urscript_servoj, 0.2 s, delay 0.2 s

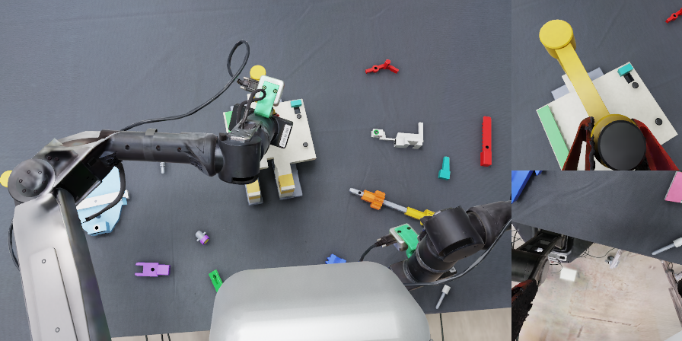R joints 25 122 -23 -2 -90 86, 151 -249 155, -28 2 -96, 21 -97 -8, 99. L joints -37 162 -64 46 80 -78, 492 -9 230, 59 -27 -76, -43 -90 0, 28. Camera 169 47 1035, 26 -3 -97, -10 -99 0
servoj([0.4382, 2.1259, -0.4038, -0.0287, -1.5669, 1.4961]) # right
rq_move(1) # right
servoj([-0.6374, 2.8355, -1.1155, 0.7942, 1.3964, -1.3604]) # left
rq_move(184) # left

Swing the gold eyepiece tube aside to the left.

servoj([-0.6422, 2.7273, -1.0797, 0.7523, 1.2710, -1.2120]) # left
rq_move(191) # left
